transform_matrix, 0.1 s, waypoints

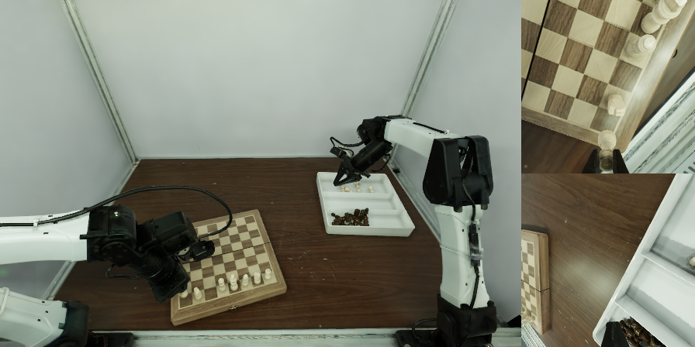R 438 -247 117, 0 59 -81, 33 -77 -55, 0. L 101 190 100, 13 -19 -97, -79 -61 1, 12. Camera -177 6 656, 78 0 -63, -1 -100 -1
right matrix: 0.943 0.332 0.004 0.438 0.267 -0.766 0.585 -0.247 0.197 -0.551 -0.811 0.117; gripper: 0.000
left matrix: 0.595 -0.793 0.132 0.101 -0.770 -0.610 -0.190 0.190 0.231 0.012 -0.973 0.100; gripper: 0.012

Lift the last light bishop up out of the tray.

right matrix: 0.814 0.581 0.012 0.449 0.480 -0.683 0.550 -0.268 0.328 -0.442 -0.835 0.106
left matrix: 0.598 -0.789 0.137 0.100 -0.767 -0.614 -0.186 0.195 0.231 0.006 -0.973 0.096; gripper: 0.000
